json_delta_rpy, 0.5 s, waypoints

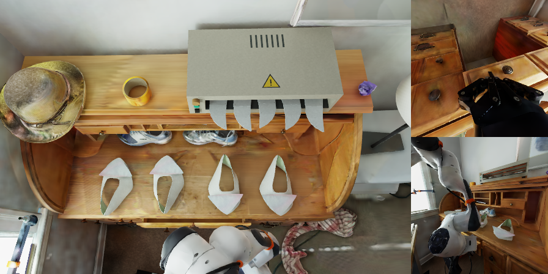R 387 -241 48, 53 34 -78, -13 94 33, 0. Camera 335 -145 1435, 34 8 -94, 16 -99 -2

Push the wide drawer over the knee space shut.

{"arm": {"position": {"x": 40.8, "y": 4.5, "z": 6.7}, "rotation": {"roll": 1.7, "pitch": -6.1, "yaw": -0.7}}}
